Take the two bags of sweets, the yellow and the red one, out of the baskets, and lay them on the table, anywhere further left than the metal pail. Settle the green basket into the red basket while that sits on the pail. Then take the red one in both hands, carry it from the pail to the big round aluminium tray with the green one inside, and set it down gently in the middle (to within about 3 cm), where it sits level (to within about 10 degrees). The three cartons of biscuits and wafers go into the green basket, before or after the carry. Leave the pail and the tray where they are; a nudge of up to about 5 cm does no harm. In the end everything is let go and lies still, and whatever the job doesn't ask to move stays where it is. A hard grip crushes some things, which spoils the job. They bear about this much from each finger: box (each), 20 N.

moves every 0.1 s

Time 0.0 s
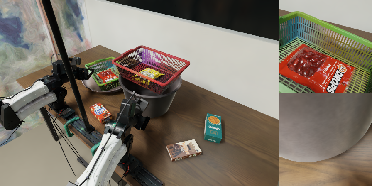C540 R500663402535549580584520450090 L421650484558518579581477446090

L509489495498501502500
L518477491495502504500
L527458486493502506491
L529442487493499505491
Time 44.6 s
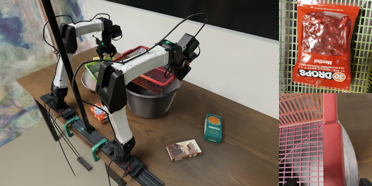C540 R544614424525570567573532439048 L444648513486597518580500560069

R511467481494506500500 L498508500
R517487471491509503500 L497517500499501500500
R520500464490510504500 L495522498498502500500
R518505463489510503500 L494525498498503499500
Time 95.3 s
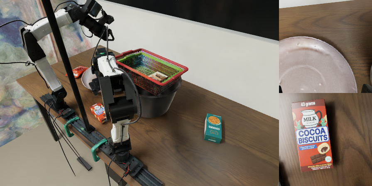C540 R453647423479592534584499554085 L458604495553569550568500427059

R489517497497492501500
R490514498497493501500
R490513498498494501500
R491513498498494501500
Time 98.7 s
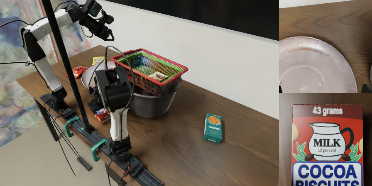C540 R443679427469587538576499565085 L458604495553569550568500427059

R499508500
R500506499
R500502500
hold
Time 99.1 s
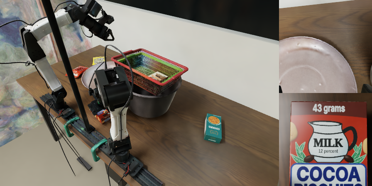C540 R443681427469587537576499565085 L458604495553569550568500427059

hold
hold
R499505501
R499509501
R500512499
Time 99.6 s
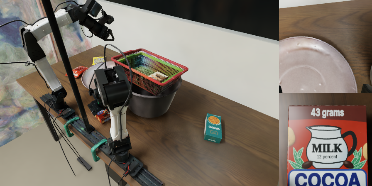C540 R443683428468587538577500564085 L458604495553569550568500427059

R501509497
R501507498
R500507499
R501510499
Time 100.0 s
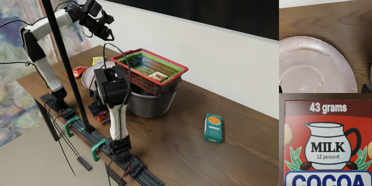C540 R443685428468587538577500564085 L458604495553569550568500427059

R501511498
R501508498500501500500
R501504498
R501502498
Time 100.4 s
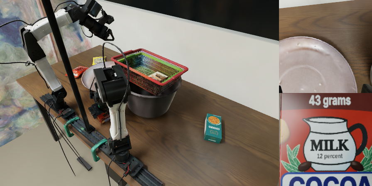C540 R443687427468587538577500564085 L458604495553569550568500427059

hold
hold
hold
R501500500500500500495
R501500501500500500495
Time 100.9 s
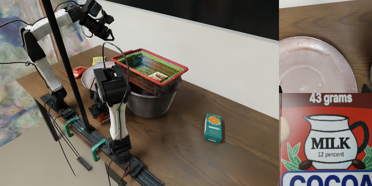C540 R443688427468587538577500564082 L458604495553569550568500427059

R501500501500500500495
R501500501500500500495
R501500501500500500495
R501500501500500500495
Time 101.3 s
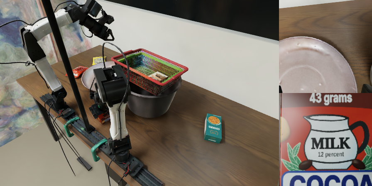C540 R443688427468587538577500564076 L458604495553569550568500427059

R501500501500500500495
R501500501500500500495
R500500500500500500495
R500499500500500500495
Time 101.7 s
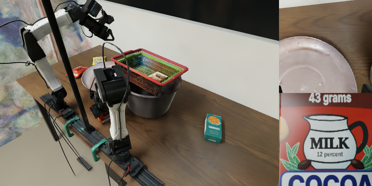C540 R443688427468587538577500564069 L458604495553569550568500427059

R500499500500500500495
R500500500500500500495
hold
hold
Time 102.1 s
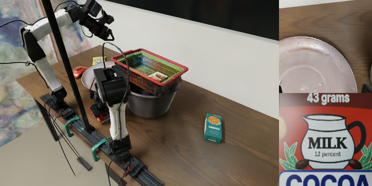C540 R443688427468587538577500564064 L458604495553569550568500427059

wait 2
R500500500500500500495
R500500500500500500495
R500499500500500500495
hold
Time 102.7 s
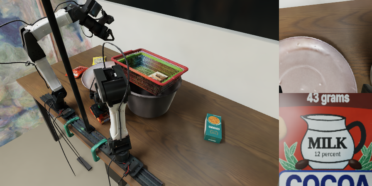C540 R443688427468587538577500564061 L458604495553569550568500427059

hold
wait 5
R500484502499502503500
R500469503497505506500
R497445509499507509500
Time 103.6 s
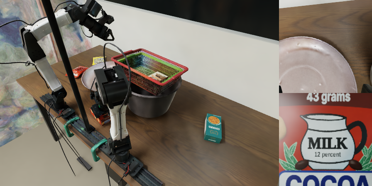C540 R444685424469590531578505562061 L458604495553569550568500427059

R493426520503509512500
R492415526507510512500
R493415525507510511500
R496418522506510509500
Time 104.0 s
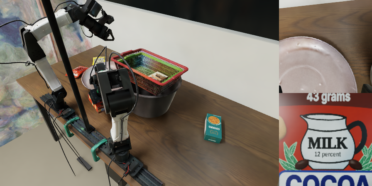C540 R443662428466587534583511555061 L458604495553569550568500427059

R498419521506510508500
R500418521507511507500
R501417521508511507500
R504417520508512506500
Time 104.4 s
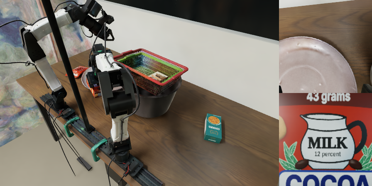C540 R443638432464585539587514548061 L458604495553569550568500427059

R507420519508513505500
R512425519506515504500
R517429519505517503500
R526432521504520503500
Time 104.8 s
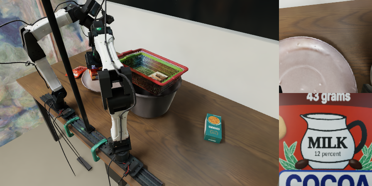C540 R446614435466582546591517537061 L458604495553569550568500427059

R533434521504523503500
R538449522504523503500
R540463521504522503500
R541473519502521502500
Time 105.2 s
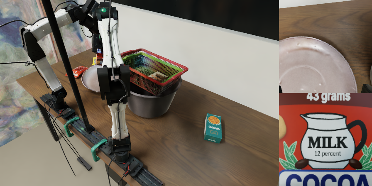C540 R458599440474581553597520517061 L458604495553569550568500427059

R542481520501519502500
R542486522501518502500
R544491521501517502500
R530493516501512502500
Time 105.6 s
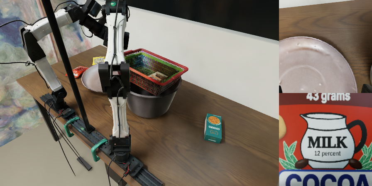C540 R472596445483581556598521498061 L458604495553569550568500427059

R530496515501512502500
R532498517501512503500
R540500520500514503500
R529501516500510503500
